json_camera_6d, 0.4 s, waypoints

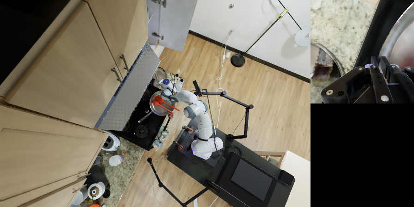R 114 -149 1925, 1 21 98, -11 97 -21, 14. Camera 1961, 0 -26 -97
{"arm": {"position": [0.114, -0.149, 1.925], "rotation": [0.994, 0.103, -0.033, -0.107, 0.972, -0.209], "gripper": 0.014}}

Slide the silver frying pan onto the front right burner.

{"arm": {"position": [0.086, -0.198, 1.949], "rotation": [1.000, -0.019, 0.012, 0.020, 0.990, -0.143], "gripper": 0.000}}
